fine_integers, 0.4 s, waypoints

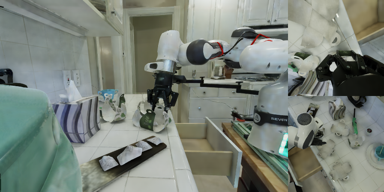R 429 -17 253, 14 23 -96, -85 52 0, 55. Camera 428 550 450, 11 -97 -21, -99 -11 -2
42942,-1737,25278,-14185,25276,1888,5503

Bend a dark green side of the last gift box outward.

43071,-1475,25694,-14247,25184,2060,6942
